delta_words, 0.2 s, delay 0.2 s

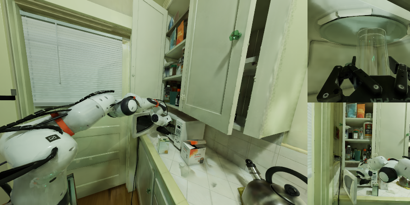R 220 381 969, 57 45 69, -77 1 63, 76. Camera 496, 1 13 99, 100 -7 0

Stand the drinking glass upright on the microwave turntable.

R left 4 down 3 away 13 tipaway 1 close 41
